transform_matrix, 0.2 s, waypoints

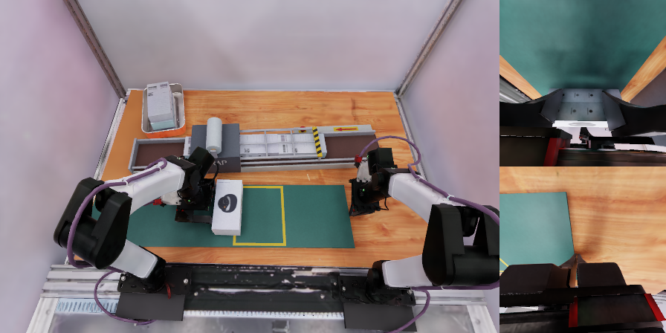R 226 -273 16, 20 16 -97, 2 -99 -16, 2. L 215 170 27, 1 -3 -100, 100 0 1, 85. Camera -111 20 855, 50 4 -86, 5 -100 -2
right matrix: 0.980 0.021 0.199 0.226 -0.011 -0.987 0.157 -0.273 0.199 -0.156 -0.967 0.016; gripper: 0.002
left matrix: -0.005 1.000 0.007 0.215 1.000 0.005 -0.029 0.170 -0.029 0.007 -1.000 0.027; gripper: 0.085

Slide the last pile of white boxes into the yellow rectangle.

right matrix: 0.985 0.025 0.169 0.218 -0.003 -0.987 0.160 -0.273 0.170 -0.158 -0.973 0.015; gripper: 0.003
left matrix: 0.014 0.999 -0.030 0.199 0.999 -0.015 -0.051 0.187 -0.051 -0.029 -0.998 0.031; gripper: 0.086
